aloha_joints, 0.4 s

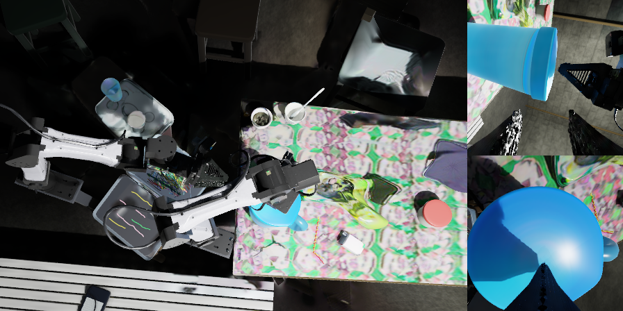R joints -52 77 87 -91 0 -37, 141 -447 786, 9 -12 -99, -27 -96 9, 0. L joints -71 110 79 15 17 -94, 140 -294 783, 2 -97 -26, 16 -25 95, 43. Camera -81 -404 1782, 28 10 -95, 32 -95 0
[-1.243, 1.915, 1.385, 0.264, 0.292, -1.648, 0.46, -0.902, 1.338, 1.513, -1.593, 0.006, -0.646, 0.00]

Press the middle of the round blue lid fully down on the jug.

[-1.243, 1.915, 1.385, 0.264, 0.292, -1.648, 0.47, -0.906, 1.359, 1.461, -1.568, 0.005, -0.640, 0.00]
